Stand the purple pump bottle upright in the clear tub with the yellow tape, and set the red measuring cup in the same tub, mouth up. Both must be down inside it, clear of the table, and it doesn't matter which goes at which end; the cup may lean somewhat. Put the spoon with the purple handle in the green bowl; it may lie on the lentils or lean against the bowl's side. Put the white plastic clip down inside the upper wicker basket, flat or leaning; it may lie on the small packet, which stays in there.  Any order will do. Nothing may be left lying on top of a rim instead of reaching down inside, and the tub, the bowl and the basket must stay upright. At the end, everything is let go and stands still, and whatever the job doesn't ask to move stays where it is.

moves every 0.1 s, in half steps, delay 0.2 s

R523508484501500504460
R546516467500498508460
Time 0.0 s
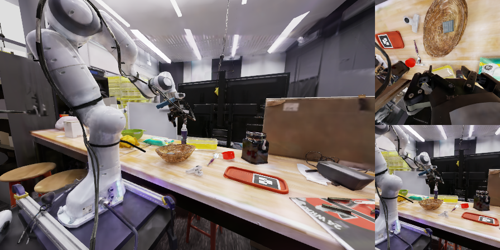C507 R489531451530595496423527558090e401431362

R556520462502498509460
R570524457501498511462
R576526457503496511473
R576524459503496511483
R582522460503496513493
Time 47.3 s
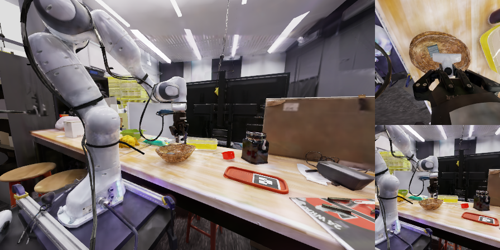C507 R488548426501600500569499573034e399432363

R501522504
R500542506
R502544507
R504554507
R506556510
R506554510
R504550507
R504540507
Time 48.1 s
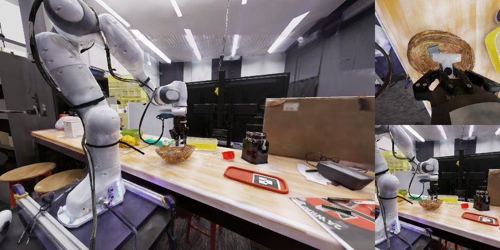C507 R488554426500600499569501573034e402431365

R504534507
R504530507
R504530507
R504530507
R502526507
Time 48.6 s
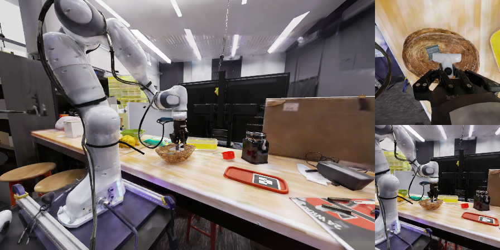C507 R488560426499600498568502573034e406430369

R502524507
R503522505
R503518505
R503514505
R503512505505500497517
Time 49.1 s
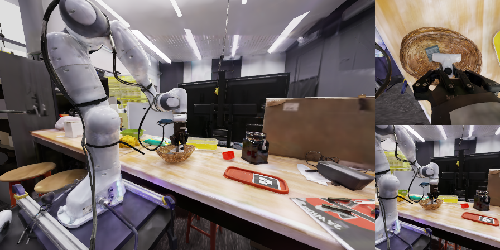C507 R488562426499600498568502573034e408430370

R502512507505500497517
R501510504502500499517
R501508502502500499510
R499504502
hold
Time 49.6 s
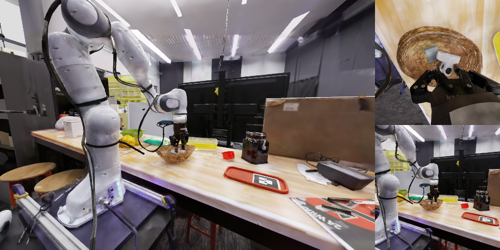C507 R488563426501600499568500573051e409430370

hold
hold
hold
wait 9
R499472502
R500444500
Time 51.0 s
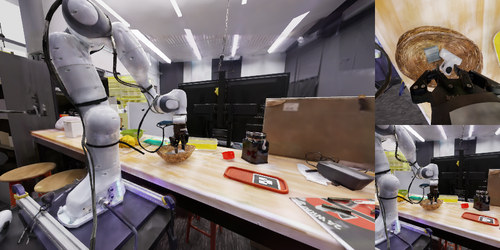C507 R488564426501600500568499573051e408430370

R510414503503500505489
R518392503504502507489
R543408508506502510492
R564432509505502512500
R581468514505500514500
R591496517501500513500
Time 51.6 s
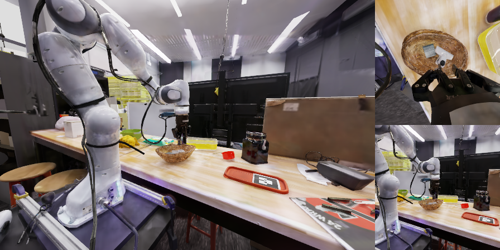C507 R494548428500600505569496572040e406430367

R596512520498500514500
R600524521496500513500
R603526524498500514500
R603526524498500514500
R603526524498500514500
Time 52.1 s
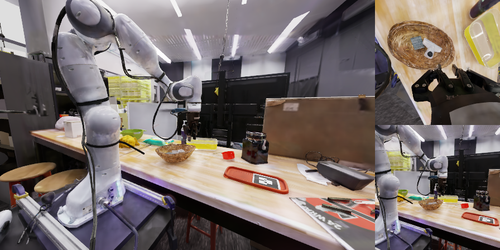C507 R508547431497599510569495572041e415430372

R603526524498500514500
R601524524498500514500
R604526523498500514500
R604528521499500512500
R603528518499498512500
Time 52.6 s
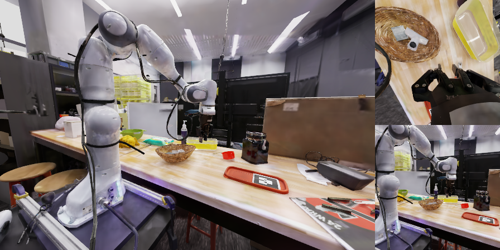C507 R525550435493599513570495571041e430433384

R576526511499498512500
R568526510499500512500
R560524508499500512500
R556522507499500510500
R548520505499500510500
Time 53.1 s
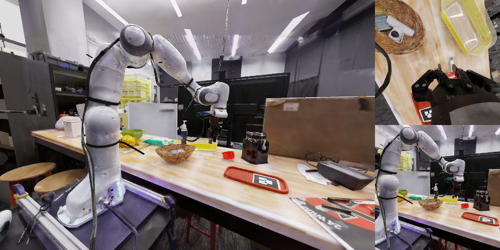C507 R540553438490598515570496571041e443438393

R540522505499500510500
R534520503499500510500
R528520504499500510500
R524520503499500510500
R522520502499500510500
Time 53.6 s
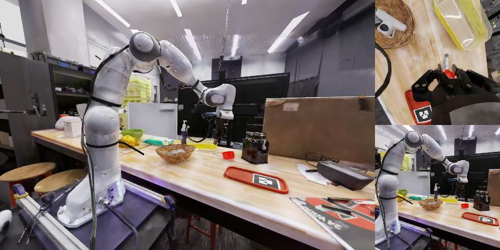C507 R548554440488598517570496571041e449442397

R522520502499500510500
R518518501499500510500
R515516500499500510500
R509514498500500508500
R504512499500500508500
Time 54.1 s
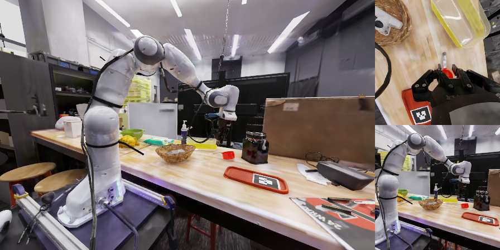C507 R551556441487598517570497571041e452445398

R501512498500500508500
R501512498500500508500
R499512498498500508500
R501512498498500506500
R502508499
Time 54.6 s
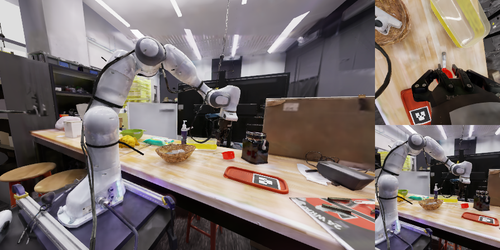C507 R551556441485597517570498571041e454446399

R502504501
hold
hold
hold
R497498497
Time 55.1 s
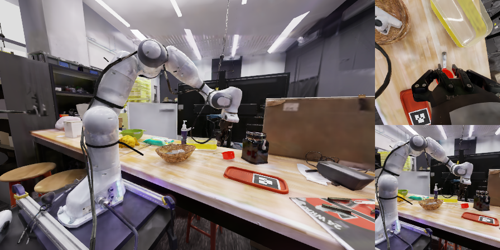C507 R552558441483597517570499571041e456447399

R497498497
R497498497
R497498497
R497498497
R497498497
R497498497
R497498497
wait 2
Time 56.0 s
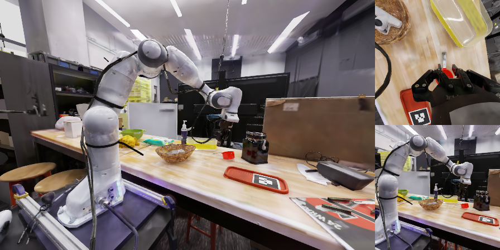C507 R552558441484597517570500571041e456447399

hold
hold
hold
R496502499
hold
hold
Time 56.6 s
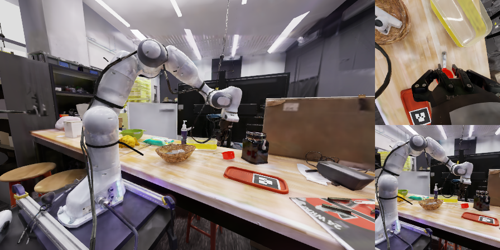C507 R552557441484597517570500571041e456447399

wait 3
R500522506
R501542513
R501542513
R506550516
R508554517
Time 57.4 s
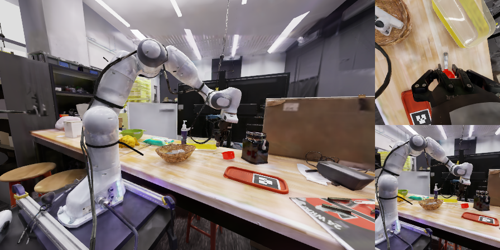C507 R550559440482597516570501571041e456447399

R510554515
R512550516
R512540516
R514534516
R514532516505502497500
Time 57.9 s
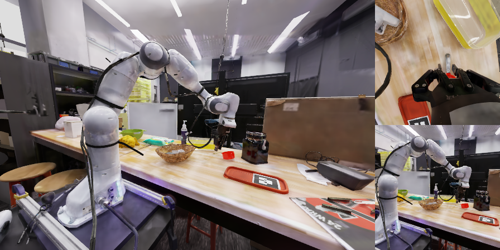C507 R548566441482597515570502572041e457448400

R512532516505502497500
R512532516505502497500
R512528516505502497500
R514526516505502497500
R515524514505502497500
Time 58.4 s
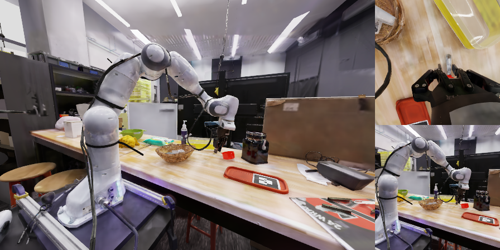C507 R548570442482597515570502571041e458449401

R515522514505502497500
R515520513505502497500
R515518513505500495500
R515516513505500495500
R512514510503500497460
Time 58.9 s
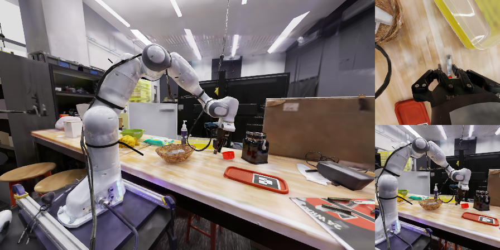C507 R548571442482597515571502570041e459450402

R509510507502498499460
R507504504501498498463
R505500504501498498473
R506496502500500500482
R504496501500500500482
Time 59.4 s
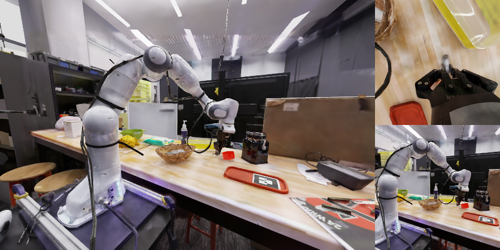C507 R549573443483597517571500571019e459451402

R504496501500500500482
hold
hold
hold
hold
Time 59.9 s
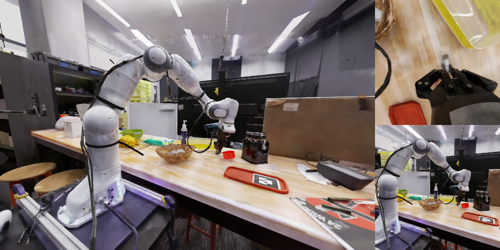C507 R550573444484597517571499571019e459451402

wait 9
R496472499499496502490
R496446501499494502490
R488410513500482500490
R477380525499470498490
R462384539499466498490
R453400549497466497490
R447430556497468497490
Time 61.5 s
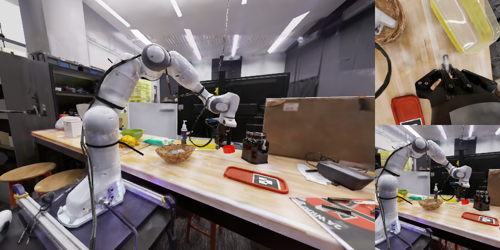C507 R549562447481597517565500576019e457449402

R446456560496472499490
R444472566496474499490
R444480566496476499490
R447482564497478497490
R450484561497478497490
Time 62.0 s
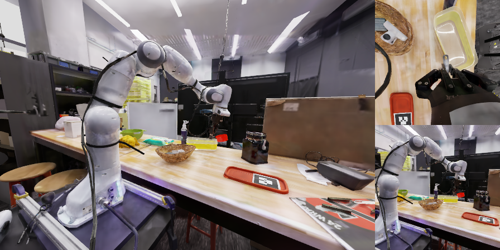C507 R540550460478597513550499586019e452446403

R454484554497480497490
R461486545497482497490
R467488537497484497490
R474490526497488497490
R480496519497488497490
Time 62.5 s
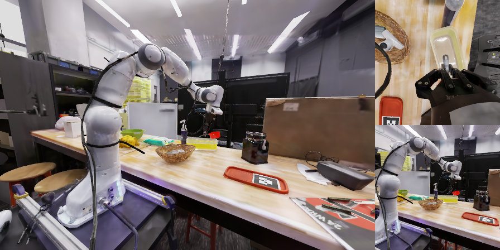C507 R531549474477597511540499592019e449446406

R486498515497490497490
R489500511497490497490
R491502510497490497490
R493504510497488497490
R493506510497488497490
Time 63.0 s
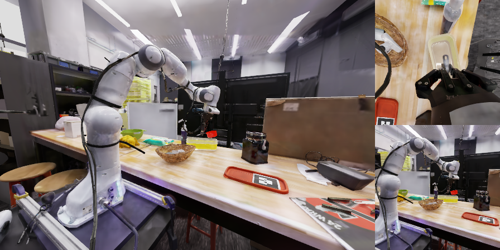C507 R527548478476597510535499594019e448446407

R495506509497490497490
R498504506497492497490
R501502502497494497490
R504502499497496497490
R505500497497496497490
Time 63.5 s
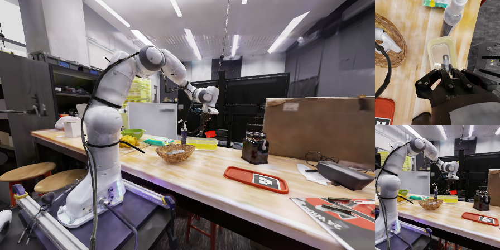C507 R525549480476597509531499595019e448446408

R503500497497496497490
hold
hold
hold
hold
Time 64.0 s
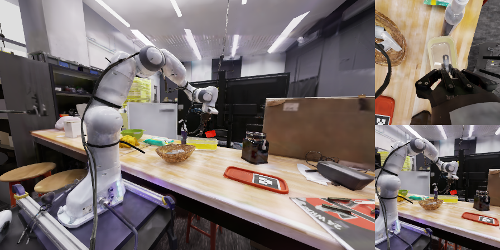C507 R525549480477597507529500596019e448446408

hold
hold
hold
hold
hold
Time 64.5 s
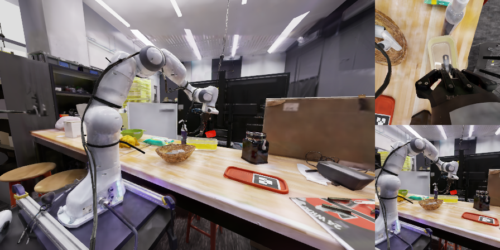C507 R526549480477597507529500596019e449446408

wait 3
R503530503500498500490
R507560506500494500490
R510570507501492498490
R512578510501492496490
R514574508503494497490
R512564508503496497490
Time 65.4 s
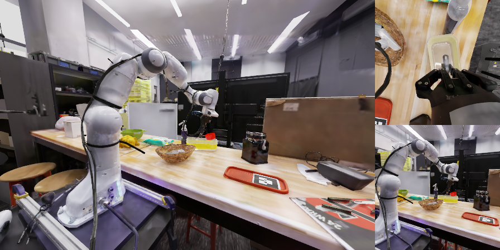C507 R525557480476597505527502596019e451449410

R511552505504498495490
R510542507505498495490
R509532507505498495490
R507526506505498495490
R505524504505498495490
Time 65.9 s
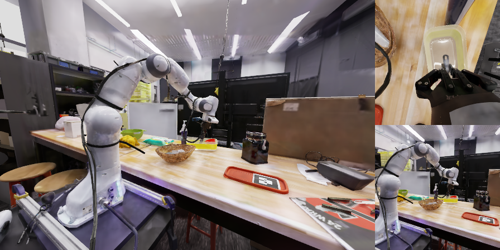C507 R526566480476597504526503596019e454452413

R505522504505498495490
R505524504505498497490
R503520503505498497490
R503518503507498496490
R505516505507498496490
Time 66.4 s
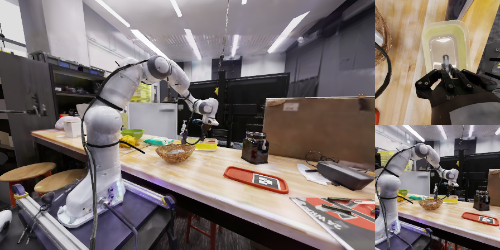C507 R526570480476597503526503597019e455454414

R503512505507500496490
R501508502507500498490
R501506502507500498490
R501506504507500498490
R501506504507500498514
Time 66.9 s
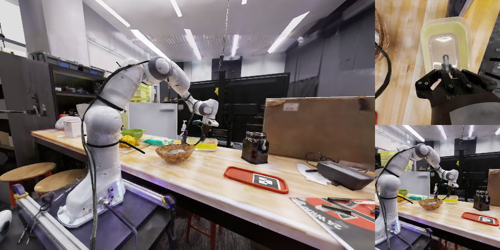C507 R527571481476597503526503597019e455454414

R499506504505500497508
R498504501502500499508
R496500499
R496498499
R496496499
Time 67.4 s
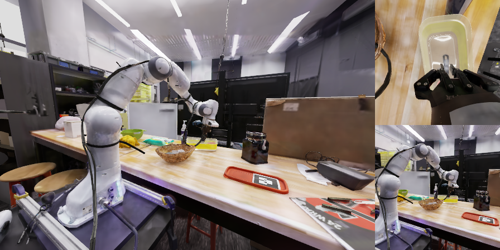C507 R527572481477597505526501597026e455454414

R496496499
R496496499
R498496499
R498496499
R498496499
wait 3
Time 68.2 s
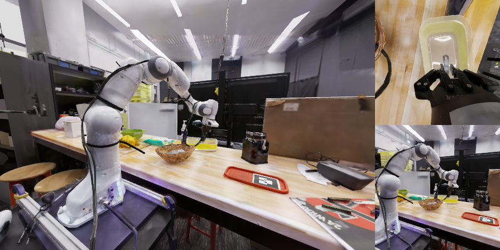C507 R527572481477597506526500597026e455454414

hold
R500476500
R500450500
R501408498
R497372495498502499500
R498348493495510496500
R499338489491516493500
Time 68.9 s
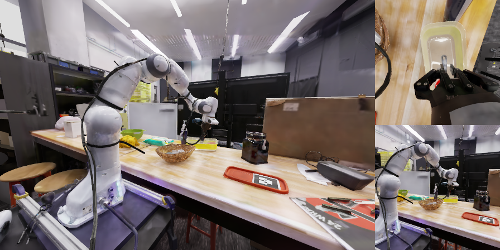C507 R527565482478597507525498597026e453451412

R497338487488520490500
R495342486486524490500
R481354493484526489500
R469362500485528487500
R454394508485528487532
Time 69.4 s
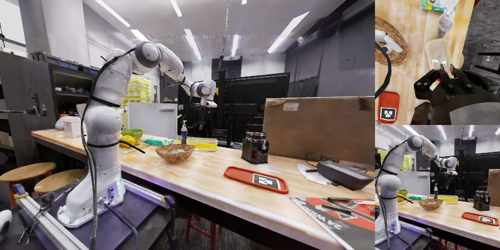C507 R525536483484598509534497594026e444442405

R443420511485526487532
R432454512486524490530
R425480510486522492520
R420496511488520492510
R422504512490518493500
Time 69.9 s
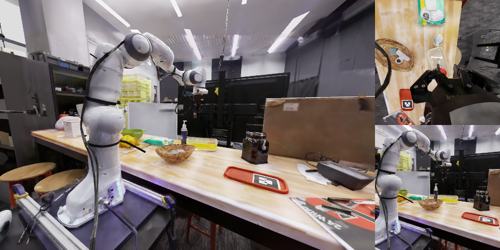C507 R513517488492600506548498588058e434437399

R448504506492514492500
R459504507494512490500
R467506505494512490500
R469506506494512490500
R473506507496512491500
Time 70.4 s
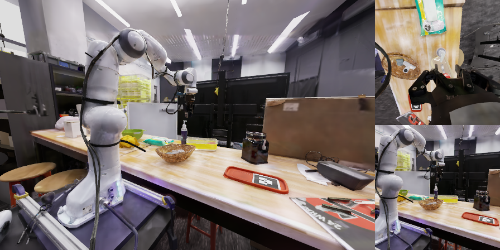C507 R501517491494600503553501585059e429434397

R479506507496512491500
R486506505496510493500
R491506504496510493500
R493504504496508493500
R495504505496508493500
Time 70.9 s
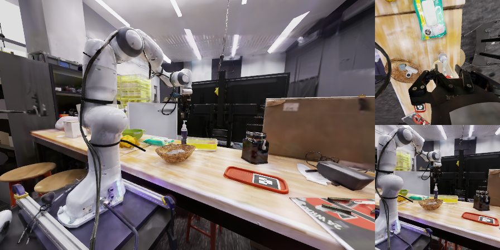C507 R494518493497600501557501582059e426434396

R495504505496508491500
R497504503498508491500
R501502502498506493500
R506500500498506493500
R511498499497506495500
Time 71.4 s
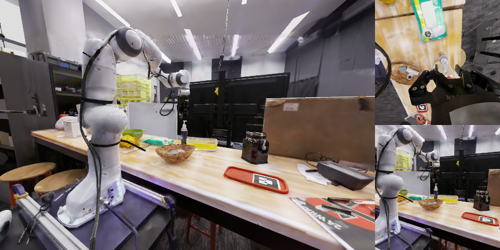C507 R491520494498600501559501581059e425433395

R513498499497504495500
R511498499497504495500
R510498501
R508498502
R503498503
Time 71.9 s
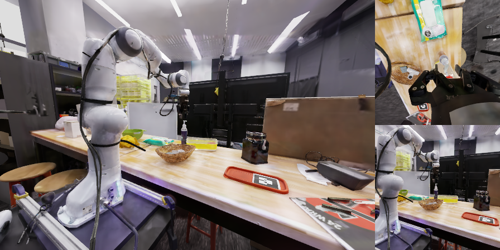C507 R492520493500600500560500580059e425433395

R503498505
R501498504
R501498504
R503498505
hold
hold
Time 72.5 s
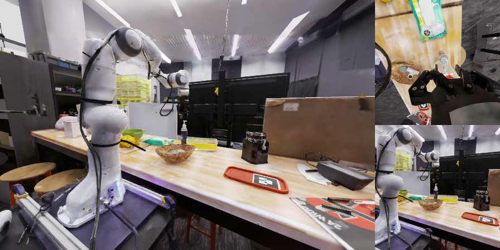C507 R492520493501600500561500580059e425433395

hold
hold
hold
hold
hold
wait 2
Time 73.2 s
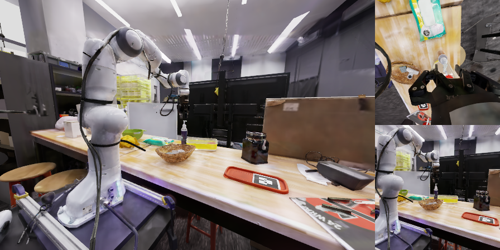C507 R492520494501600500561500580059e425433396

R499498498
R497498495
R501524498
R502546501
R502546501
R502556501
R502556501
R502554501
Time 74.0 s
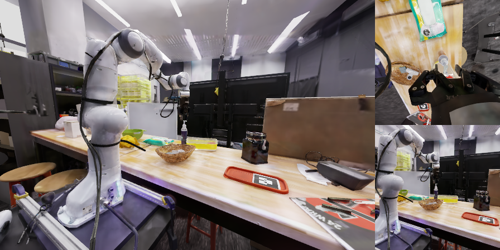C507 R493525494500600498561502580059e426434398

R501548498
R501534498
R501528498505500497500
R501524498505500497500
R501524498505500497500
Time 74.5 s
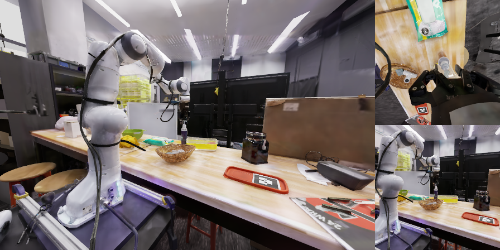C507 R493532495499600497560502580059e428435400

R501526496
R501524496
R501524496
R501522496
R501516498
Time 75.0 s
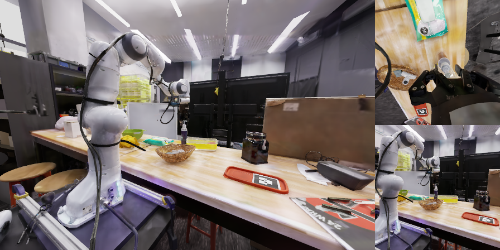C507 R493535495500600498560502580059e428435400

R501512498
R501508498
R501508496
R501508496505500497460
R499506496504500499460
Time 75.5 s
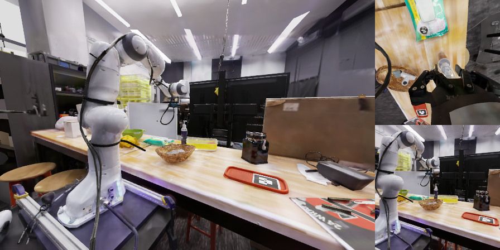C507 R493536495500600498560502580059e428435401

R498502493502500499460
R498496493502500501460
R498492493502500501465
R499494496502500501472
R501494498502500501473
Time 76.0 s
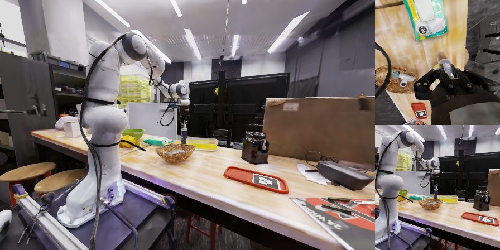C507 R493538495501600499560500580028e428435400

R502494501502500501473
R501494502
R499494502
R499496502
hold
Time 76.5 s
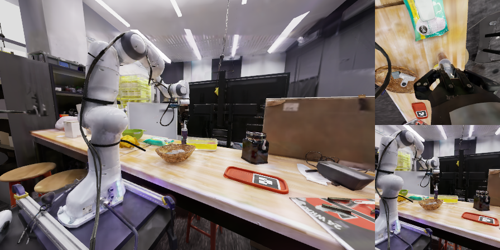C507 R493537494501600500561500579028e428435399

hold
hold
hold
hold
hold
